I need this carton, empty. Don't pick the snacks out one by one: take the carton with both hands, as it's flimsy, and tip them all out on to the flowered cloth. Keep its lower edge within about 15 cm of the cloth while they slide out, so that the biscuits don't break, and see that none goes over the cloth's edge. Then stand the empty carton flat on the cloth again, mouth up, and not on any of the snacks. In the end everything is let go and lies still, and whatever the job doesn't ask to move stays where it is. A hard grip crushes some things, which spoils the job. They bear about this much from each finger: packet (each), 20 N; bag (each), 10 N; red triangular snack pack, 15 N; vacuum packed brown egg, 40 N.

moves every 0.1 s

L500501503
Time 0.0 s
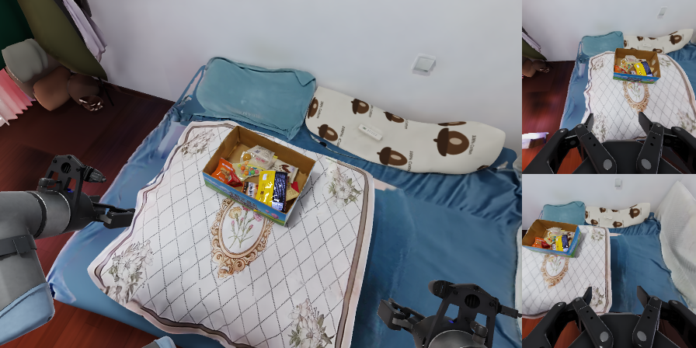C559 R571660269516589543594499466087 L418656323516588546594502465087

L498502510
L496506522501501500500
L495510537502501500500
L494515553503501500500
L495522567504502500500
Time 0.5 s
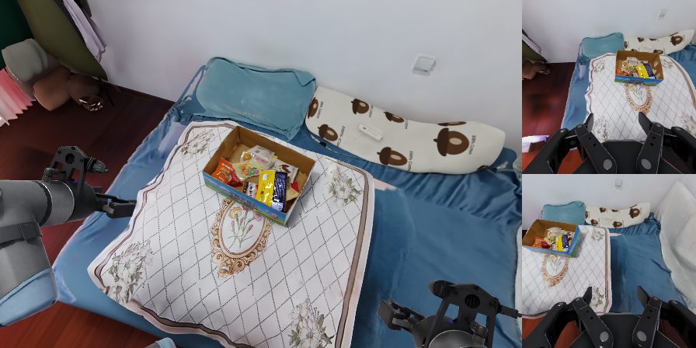C559 R571660269516589543594499466087 L417658331516587547593502464087

L498530579505502500500
L502539589506502500500
L508548595506503500500
L516557598507503499500
L524565598507503499500
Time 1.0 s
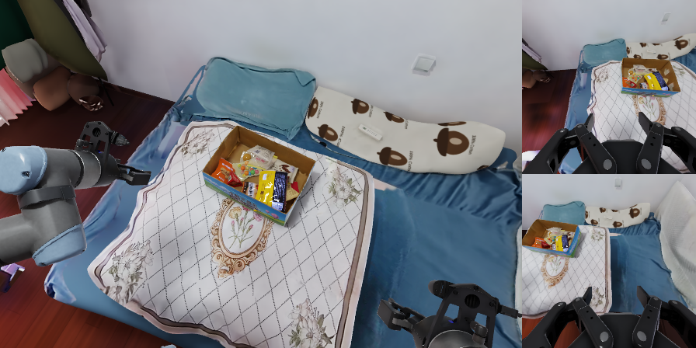C559 R571660269516589543594499466087 L418670357517584552592504462087

L532573595507503498500
L540579590507503498500
L546584582507504498500
L551587572507504497500
L554587562507504497500
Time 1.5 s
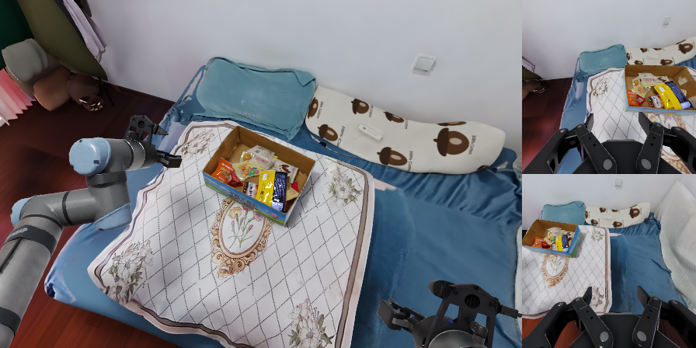C559 R571660269516589543594499466087 L430693384521579557591505459087

L555585551507503497500
L554580540506503497500
L551573530505503497500
L545563521505502497500
L537552514504502497500
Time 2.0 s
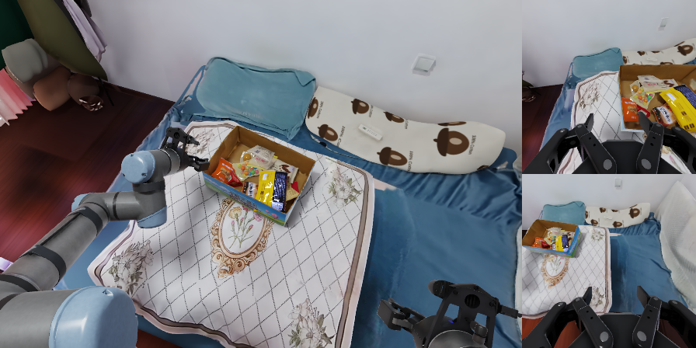C559 R571660269516589543594499466087 L445716396525575561590505456087

L527538509503501498500
L518525505
L510515502
L505508501
L503504500
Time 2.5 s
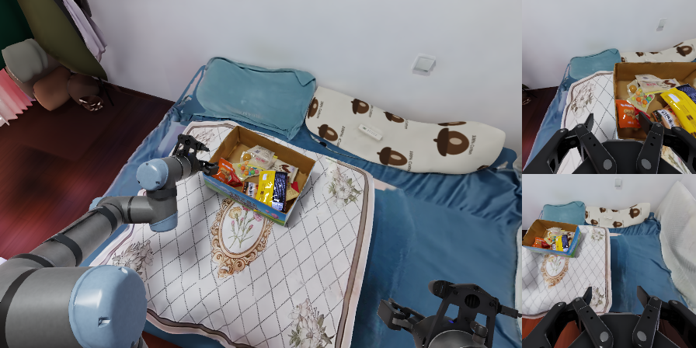C559 R571660269516589543594499466087 L451724398527573562590505456087

L501502500
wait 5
R500501506
R499506522501501499500
R496513547502502499500
R491523577503504498500
